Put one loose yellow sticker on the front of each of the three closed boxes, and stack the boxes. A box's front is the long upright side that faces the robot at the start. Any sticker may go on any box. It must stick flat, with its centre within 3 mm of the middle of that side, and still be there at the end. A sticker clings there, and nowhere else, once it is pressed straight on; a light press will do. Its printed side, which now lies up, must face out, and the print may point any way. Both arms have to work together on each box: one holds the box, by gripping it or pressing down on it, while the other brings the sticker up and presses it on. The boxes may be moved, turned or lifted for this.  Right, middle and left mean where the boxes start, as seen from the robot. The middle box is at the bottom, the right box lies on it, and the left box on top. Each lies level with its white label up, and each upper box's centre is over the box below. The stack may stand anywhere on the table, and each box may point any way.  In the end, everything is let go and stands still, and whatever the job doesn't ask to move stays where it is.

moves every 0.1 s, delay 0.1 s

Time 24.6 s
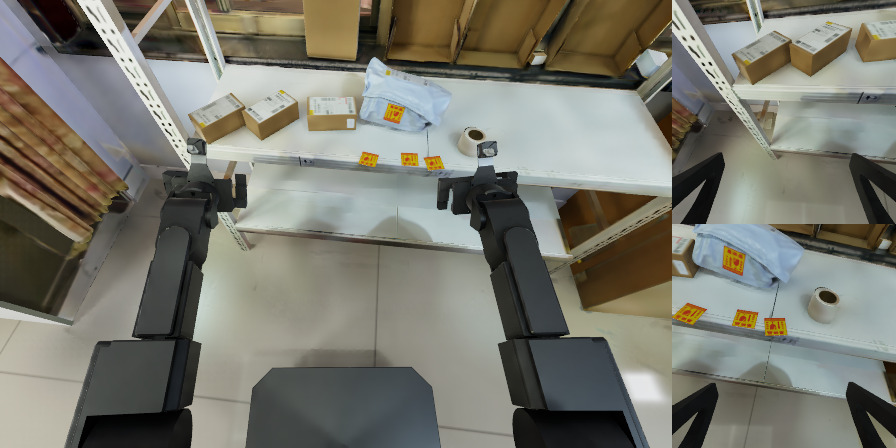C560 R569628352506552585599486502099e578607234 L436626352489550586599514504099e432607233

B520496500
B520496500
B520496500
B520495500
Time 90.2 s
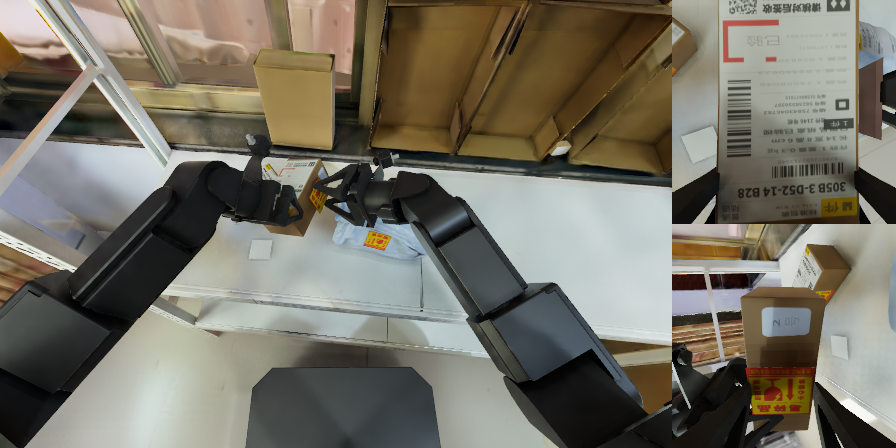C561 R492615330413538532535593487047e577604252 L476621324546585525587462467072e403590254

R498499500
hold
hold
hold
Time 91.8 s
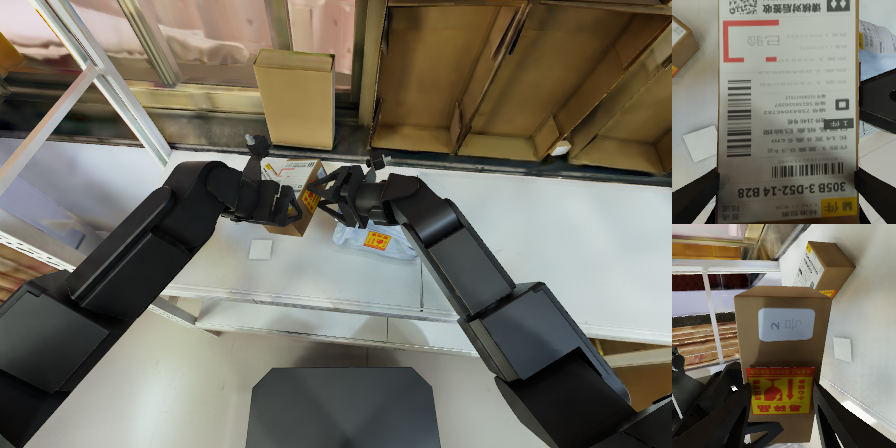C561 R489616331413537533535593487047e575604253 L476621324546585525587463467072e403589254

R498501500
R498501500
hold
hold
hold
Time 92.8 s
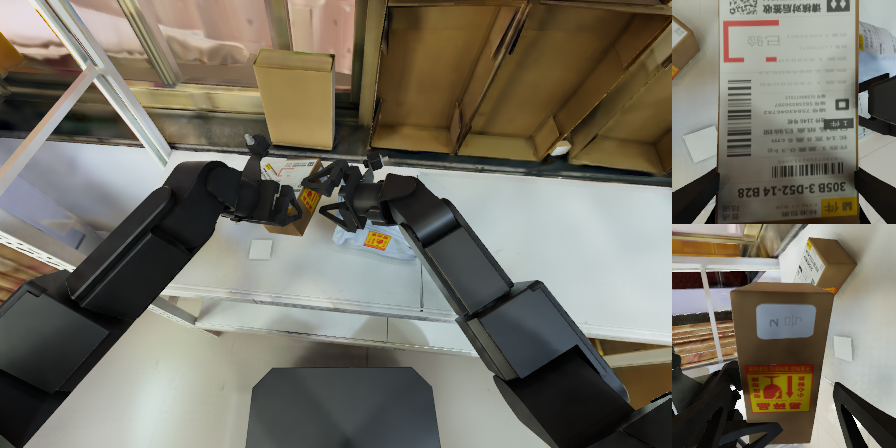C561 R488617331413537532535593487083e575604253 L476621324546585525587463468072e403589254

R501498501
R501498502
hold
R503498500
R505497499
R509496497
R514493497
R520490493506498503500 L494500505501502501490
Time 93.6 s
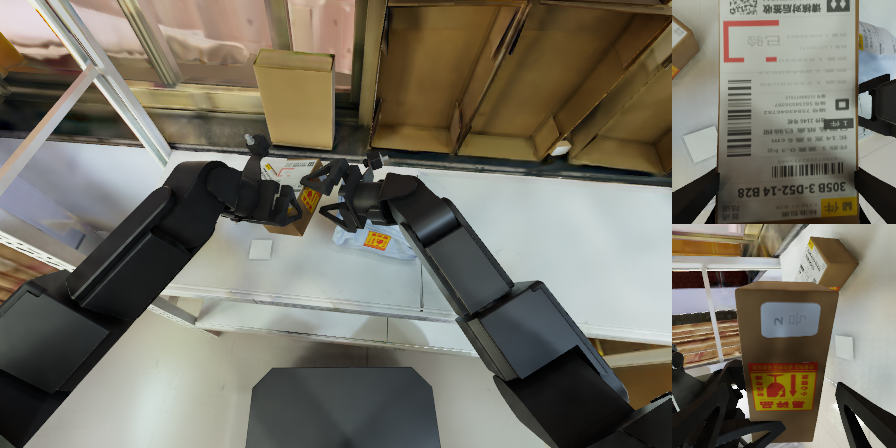C561 R488615331413536532534593488083e576604252 L476621324546585525587463468072e402588254

R527490491511495504500 L489501510502505502490e488486509
R533494486514494504500 L471504524504509506490e480475516
R531491485517493506500 L452508536506512511490
R525492482516493507495 L445511541505511511490
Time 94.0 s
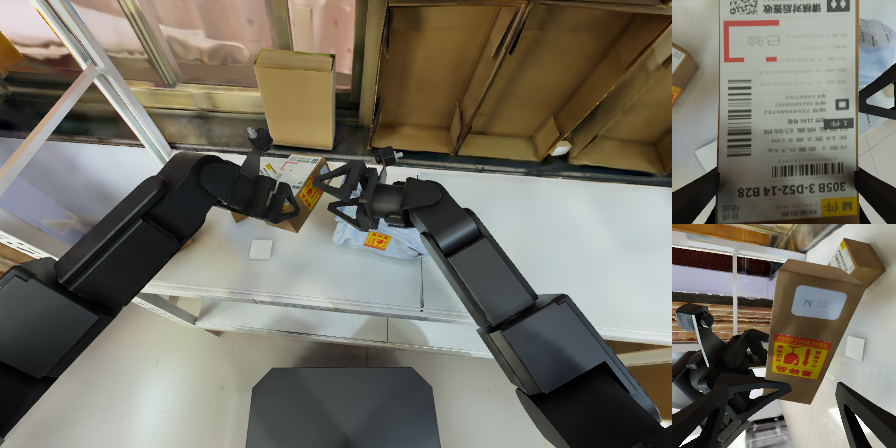C561 R495608325406519529524596513083e582604247 L470620330547585524581469450072e398583259

R523493482514494506495 L446513539504512511490
R521498485511495504495 L449513537504512510490
R520500487510495503500 L449513536504510510490
R516501491508496503500 L451514533503508510490
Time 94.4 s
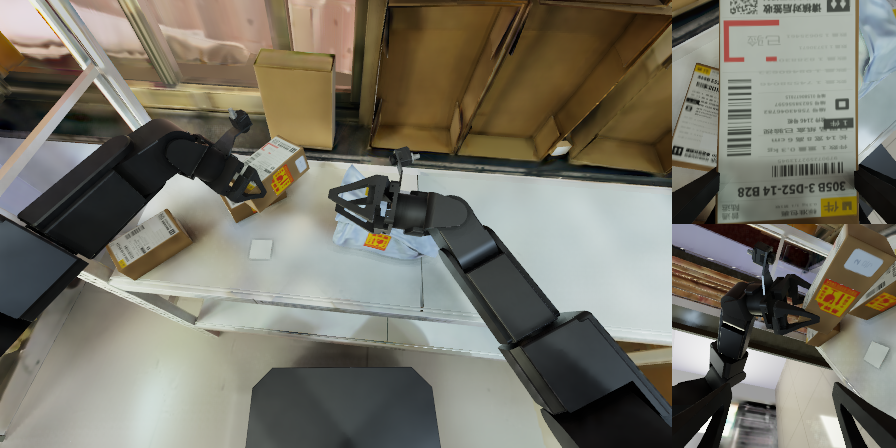C561 R499602317402503521510593536077e587604242 L455622344543588522569484429072e394572267

R515503493505498501500 L454514529503508509490
R513505496502499500500 L460517525503507508490
R512505497501500499500 L463519523502505507490
R511506500 L473523516501505506490
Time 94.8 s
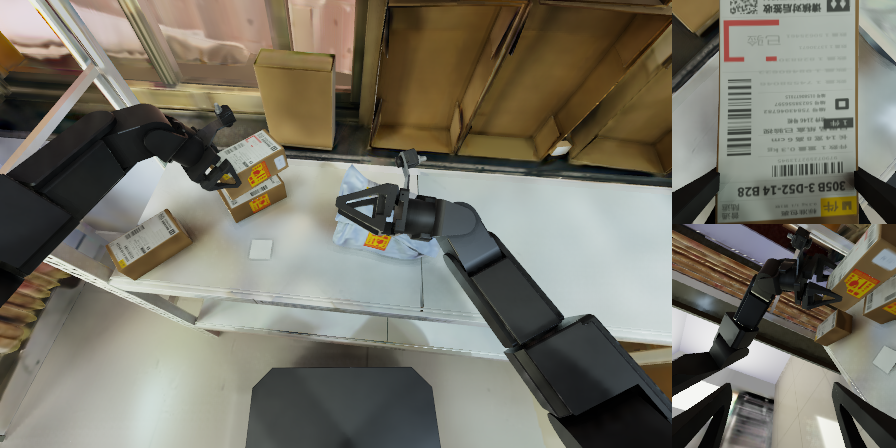C561 R500601315402498517506590542077e588603241 L441628354537590523559496419072e394566275

R510506500 L484525511501505505490
R510505501 L492525504499502503490
R510505501 L495522502
R510505501 L494517502
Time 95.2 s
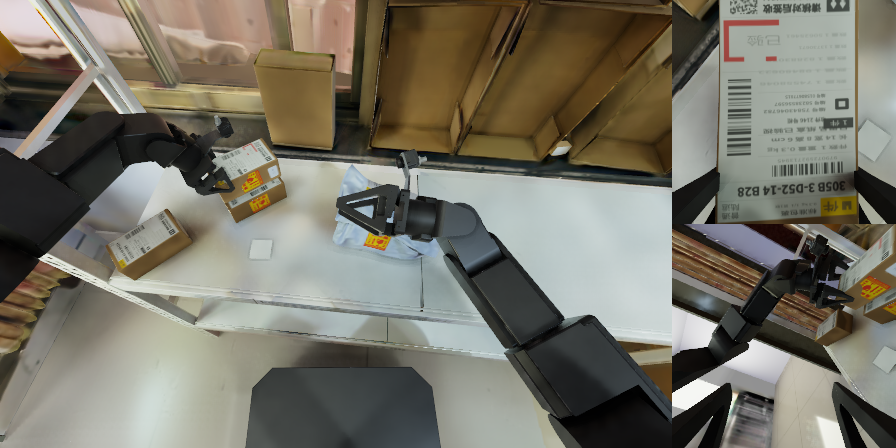C561 R500601315402498517506590542077e589603241 L438637356535591522554499416072e398565279

R510505501 L495513501
R507504501 L496508502
R503502500 L496506502
L496503502
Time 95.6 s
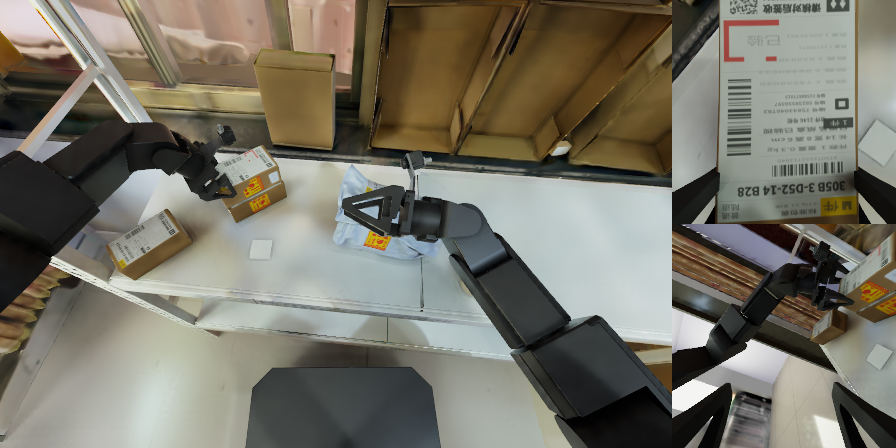C561 R503602315402500518508590542077e590603240 L438640356536591522555499416072e399565280

L496502501
L496502501
L496502501
L496502500
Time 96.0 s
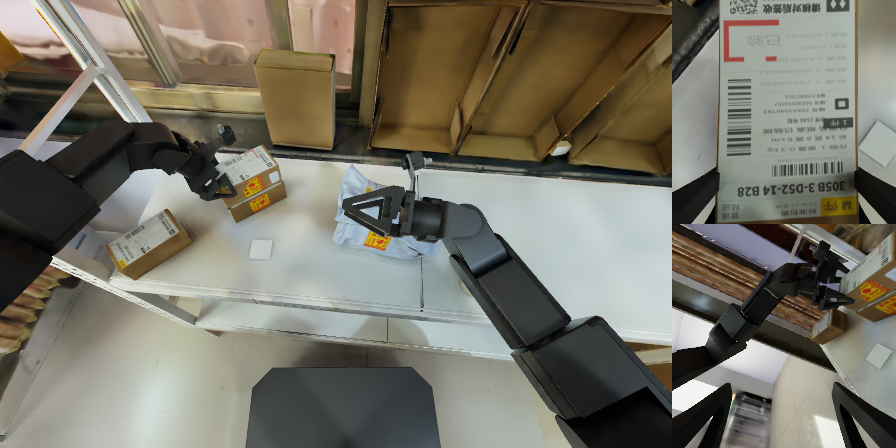C561 R503602315402500518508591542077e590603240 L438640357535591522555499416072e399565281

L497502499
L497502499
L498502499
L498501499
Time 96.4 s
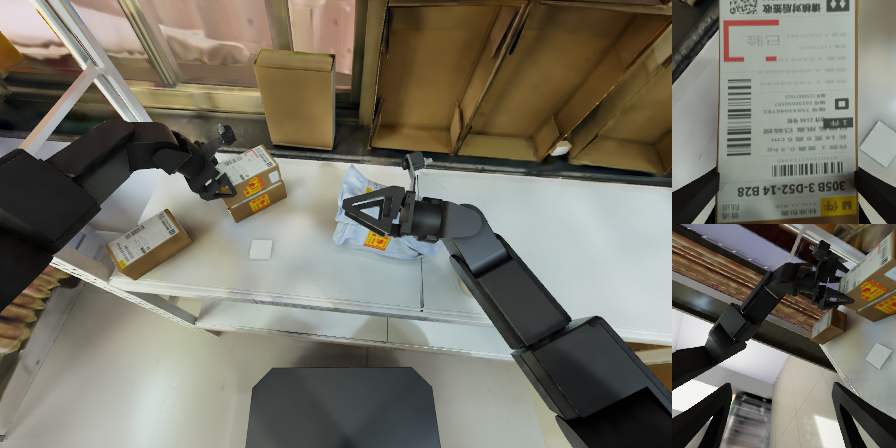C561 R503602315402500518508591542077e590603240 L438640357535591522555499416072e400565281

L498501499
L498501499
L498501499
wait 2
L499501499500500501529
L500501499500500501529
L502500500500500499521
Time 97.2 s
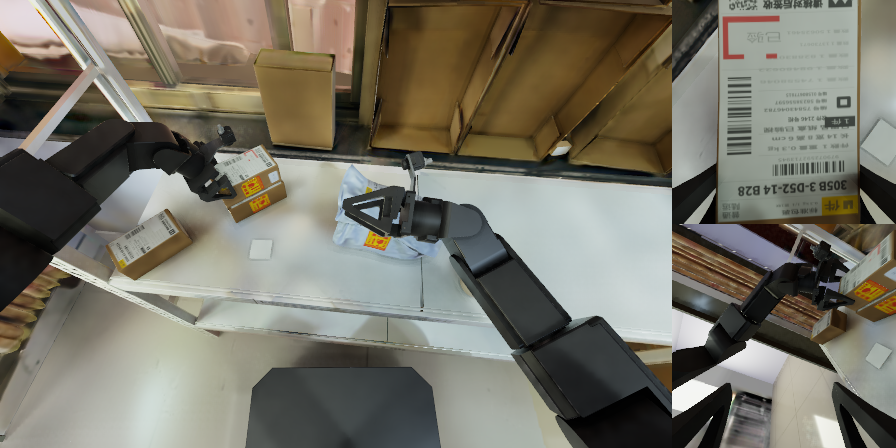C561 R503602315402500518508591542077e590603240 L437641356534592522555500416096e400565281

L503497501
L501498501
L502498501
L502497501
L502492501
L502487501
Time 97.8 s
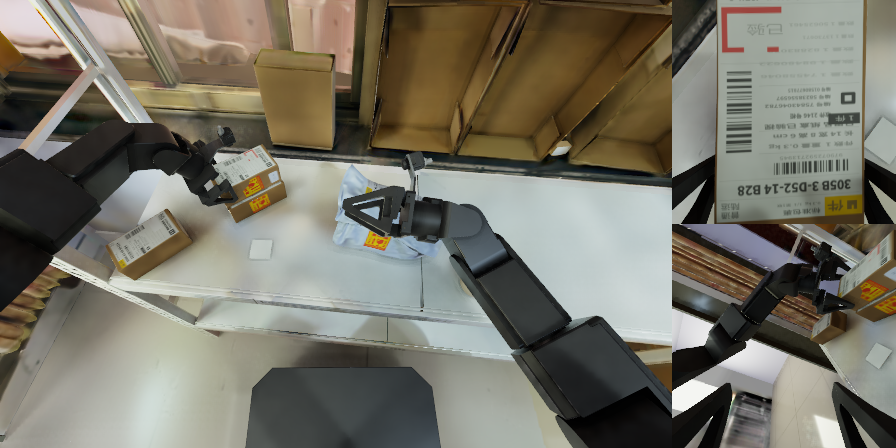C561 R503602315402500518508591542077e590603240 L437641356534592521555499417099e399565281

L502472501501502500500
L499459501501502501500
L504450493502507504500
L513447486502512507500
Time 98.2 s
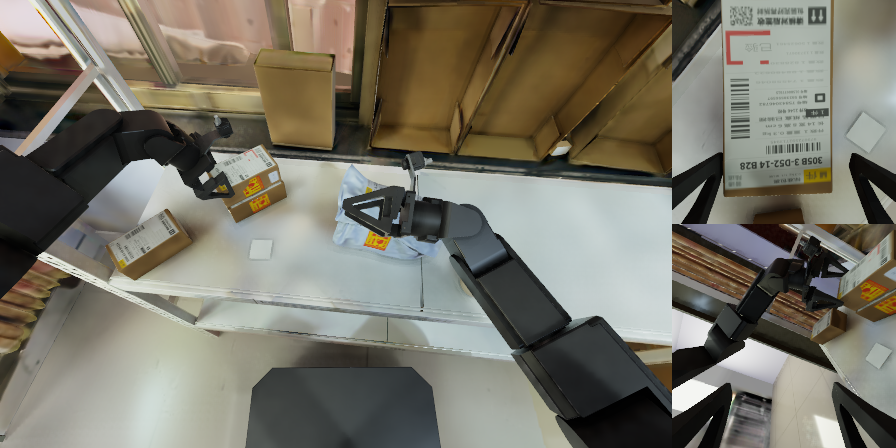C561 R503602315402500518508591542077e590603240 L437630353531594516553497415099e395563279

L527459473502515507500
L534475463501516507500
L536493453499517507477
L535508446498516508477
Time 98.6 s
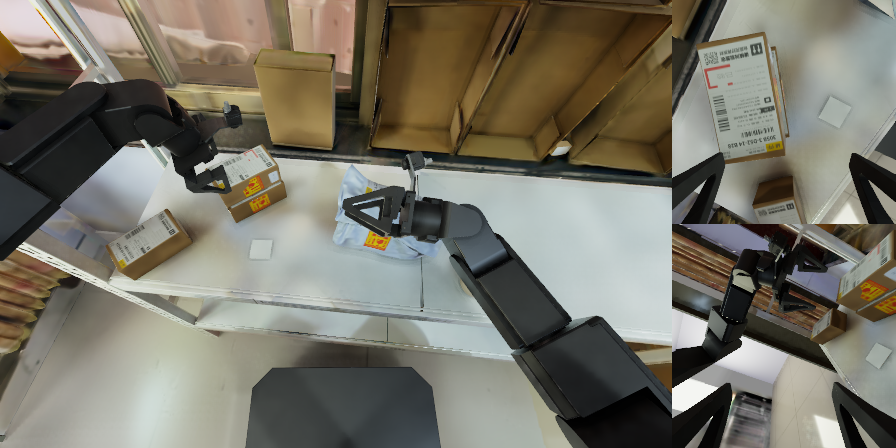C561 R503602315402500518508591542077e590603240 L446618342523597513536504407088e391561275

L531519449497515508489
L528523456498515507500
L520532470498513506500
L518539478497513506500
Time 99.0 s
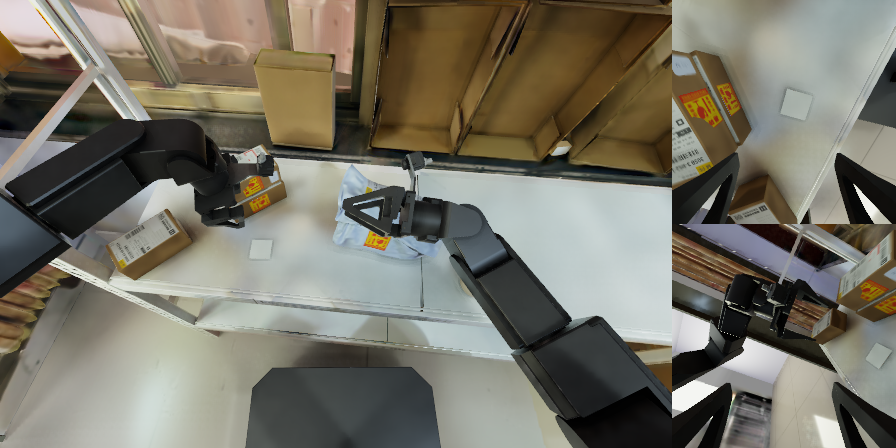C561 R503602315402500518508591542077e590603240 L454627326512599507518505402076e393565273

L511541488496510506500
L503542496496508506500
L496540500497507506500e517505513
L495536502497506506500
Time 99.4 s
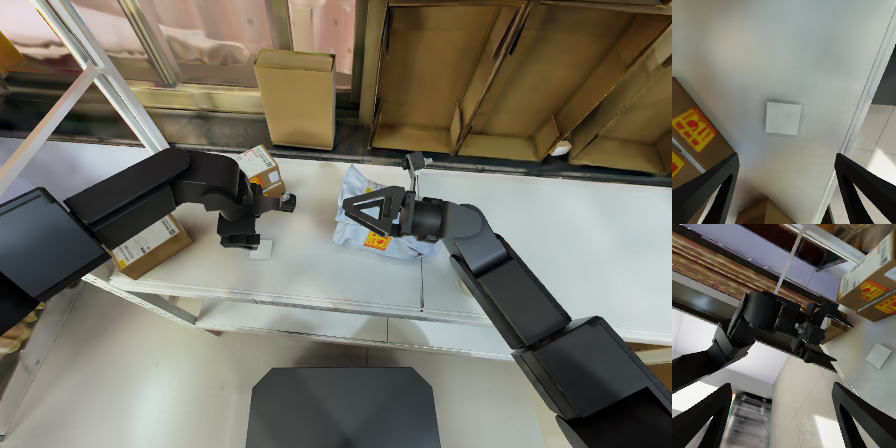C561 R503602315402500518508591542077e590603240 L458643323506600502503502400076e399570276

L495530503497505506500
L498523508499504504500
L498519506500502503500
L497518503
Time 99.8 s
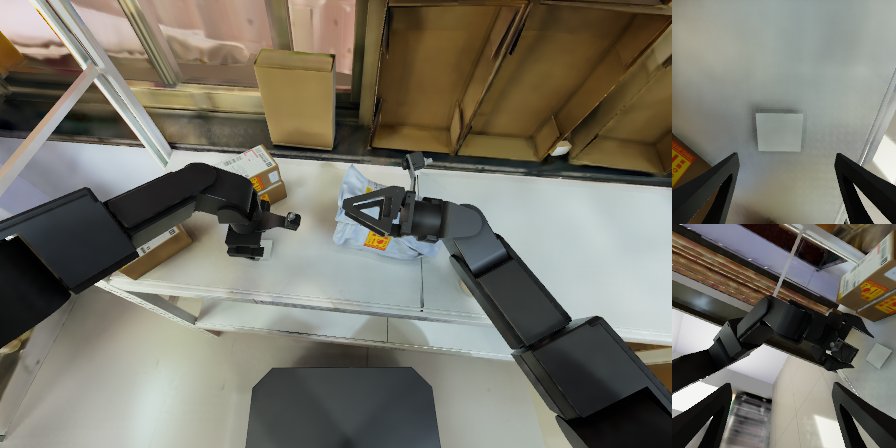C561 R503602315402500518508591542077e590603240 L456654324501600500497500400076e404572280

L497515503
L499513501
L500509501
L500507500
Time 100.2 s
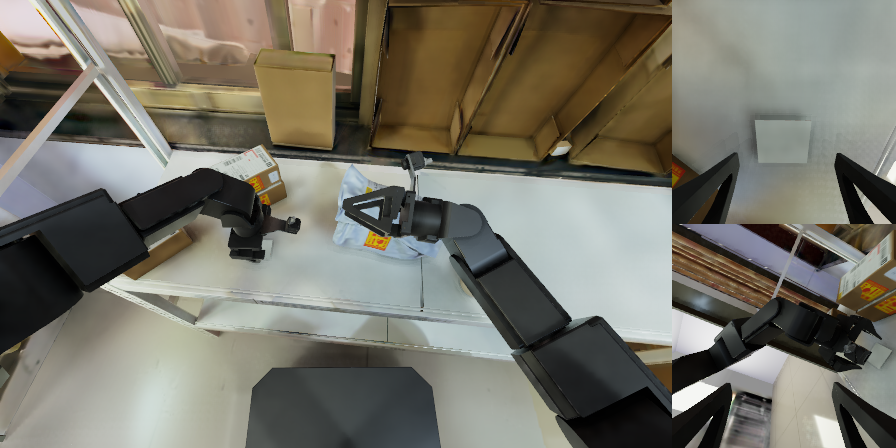C561 R503602315402500518508591542077e590603240 L456658325500600500497500400076e407573281

L500504500
L500502500
hold
hold
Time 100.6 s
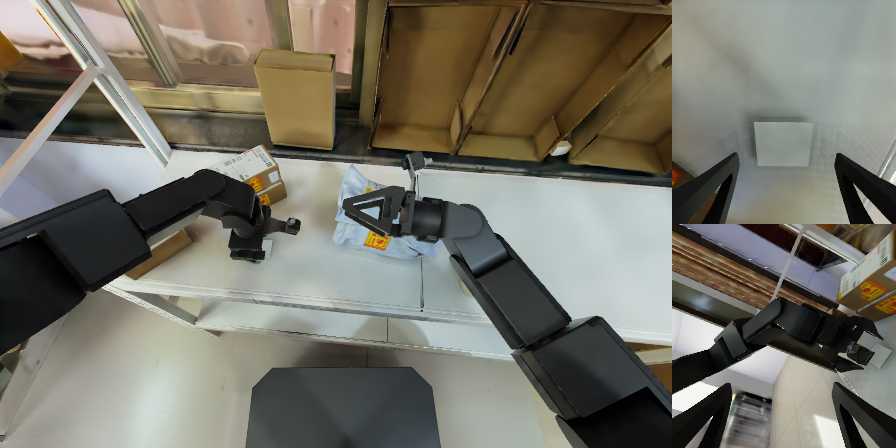C561 R503602315402500518508591542077e590603240 L455659325500600500497500400076e407573281

hold
hold
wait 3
L501501501
L501503502
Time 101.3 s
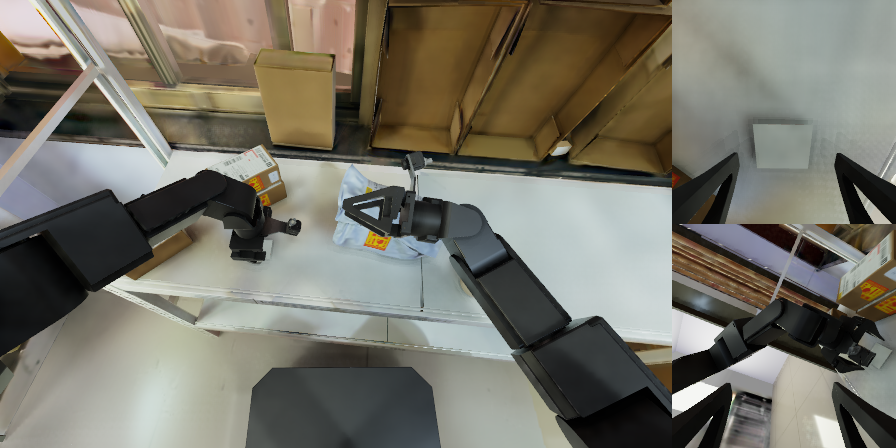C561 R503602315402500518508591542077e590603240 L456660325500600500497500400076e408573281

L501505503500501500500
L500505503
L499504503
L499504502
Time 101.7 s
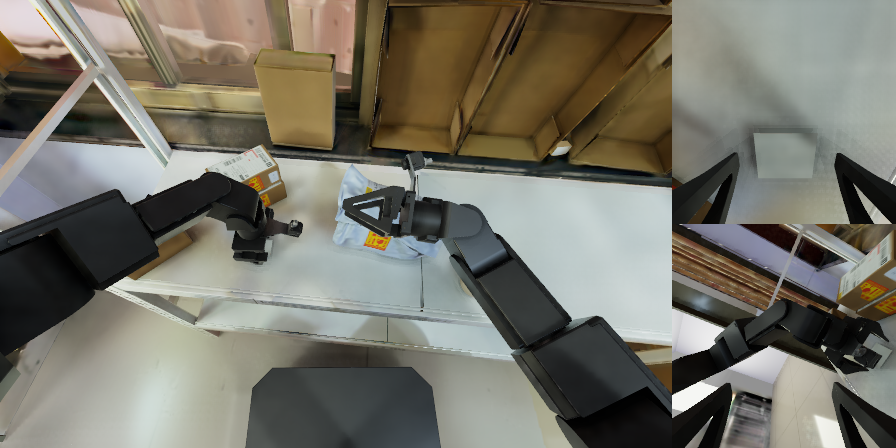C561 R503602315402500518508591542077e590603240 L456662326500600500496500400076e409574282

L499503501
L500502501
L500502501
L500502501
